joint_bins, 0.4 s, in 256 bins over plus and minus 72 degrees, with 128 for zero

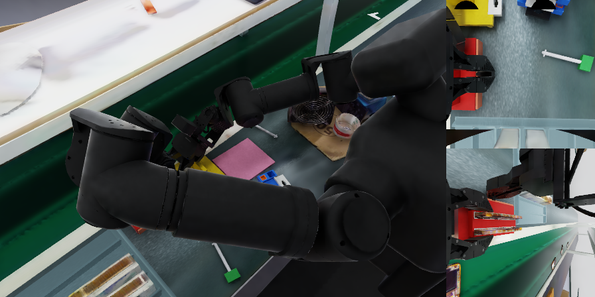R joints -60 -7 81 -65 -43 17 32, 464 258 43, 1 83 -55, 100 -2 0, 54. L joints 58 136 28 -99 -22 -37 -37, 379 291 20, 0 0 -100, 1 100 0, 9. Camera -56 497 862, 47 -44 -77, -69 -73 0

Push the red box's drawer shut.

128 128 128 128 128 128 128 95 128 129 128 129 129 126 128 0
